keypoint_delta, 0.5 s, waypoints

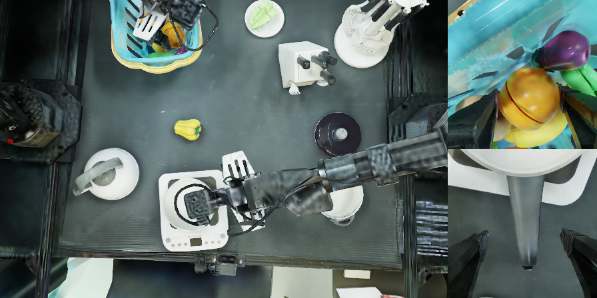R 38 649 -24, -9 100 -3, -27 0 96, 70. L -121 672 348, 25 96 -13, -44 -1 -90, 58. Camera 706, 0 99 10, 100 0 0

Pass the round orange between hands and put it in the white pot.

R595376568383467485408465499 L518375469511508538516487507
